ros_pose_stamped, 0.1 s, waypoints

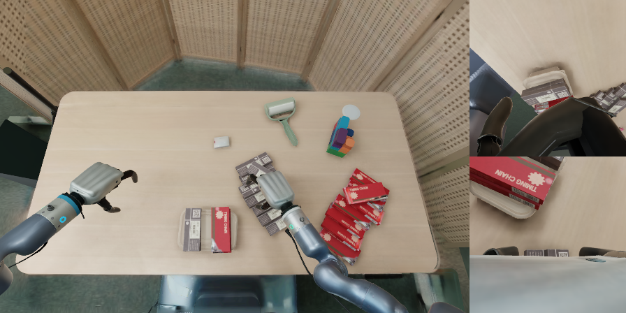R 397 -80 109, -10 64 -76, 90 39 21, 66, tips -21 86 126, -37 141 138, -41 83 88, -49 72 68, -62 80 53. L 370 277 211, -18 -44 -88, 92 -38 0, 76, tips 17 77 131, 31 139 140, 31 77 82, 45 70 68, 61 81 61. Camera 223 -27 897, 36 1 -93, 2 -100 0
right_pose: {position: {x: 0.3971, y: -0.0800, z: 0.1085}, orientation: {x: -0.484, y: -0.804, z: -0.265, w: 0.222}}
right_gripper: {position: 0.0663}
right_thumb: {thumb_x: -0.0209, thumb_y: 0.0863, thumb_z: 0.1256}
right_index: {index_x: -0.0366, index_y: 0.1405, index_z: 0.1376}
right_middle: {middle_x: -0.0407, middle_y: 0.0831, middle_z: 0.0876}
right_ring: {ring_x: -0.0491, ring_y: 0.0724, ring_z: 0.0685}
right_little: {little_x: -0.0622, little_y: 0.0802, little_z: 0.0529}
left_pose: {position: {x: 0.3700, y: 0.2768, z: 0.2111}, orientation: {x: 0.807, y: 0.538, z: -0.204, w: 0.136}}
left_gripper: {position: 0.0756}
left_thumb: {thumb_x: 0.0173, thumb_y: 0.0767, thumb_z: 0.1310}
left_index: {index_x: 0.0308, index_y: 0.1392, index_z: 0.1403}
left_middle: {middle_x: 0.0309, middle_y: 0.0770, middle_z: 0.0820}
left_ring: {ring_x: 0.0450, ring_y: 0.0695, ring_z: 0.0682}
left_little: {little_x: 0.0610, little_y: 0.0807, little_z: 0.0605}

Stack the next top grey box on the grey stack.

right_pose: {position: {x: 0.4096, y: -0.0881, z: 0.1089}, orientation: {x: -0.592, y: -0.717, z: -0.299, w: 0.212}}
right_gripper: {position: 0.0740}
right_thumb: {thumb_x: -0.0208, thumb_y: 0.0867, thumb_z: 0.1253}
right_index: {index_x: -0.0366, index_y: 0.1403, index_z: 0.1376}
left_pose: {position: {x: 0.3701, y: 0.2767, z: 0.2111}, orientation: {x: 0.807, y: 0.538, z: -0.204, w: 0.135}}
left_gripper: {position: 0.0822}
left_thumb: {thumb_x: 0.0171, thumb_y: 0.0784, thumb_z: 0.1299}
left_index: {index_x: 0.0308, index_y: 0.1383, index_z: 0.1404}
